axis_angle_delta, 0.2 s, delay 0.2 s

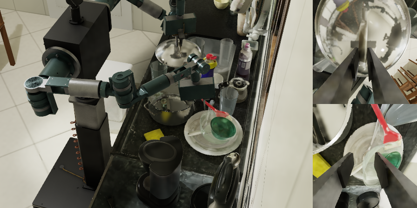R 620 -56 146, 14 9 -99, 96 24 16, 35. L 435 296 206, 0 0 -100, -88 -47 0, 13. Base. Head 0 52. Camera 822 -1441 1510, -20 69 -70, 96 28 0

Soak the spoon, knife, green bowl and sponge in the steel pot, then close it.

right position: 6.4 -4.1 -0.7; rotation: -0.45 -0.81 -0.38 5.1; gripper: 3.5
left gripper: 0.0
base: 0.0 0.0 0.0
head: 0.0 -0.1
